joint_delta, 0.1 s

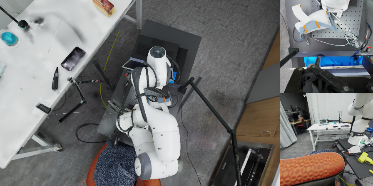R joints -143 -59 -27 -151 -24 94 24, -6 -282 334, -3 2 -100, 100 2 -2, 88. Camera -43 61 1273, 9 -23 -97, -94 -34 0

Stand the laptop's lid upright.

R504489496481503508485500
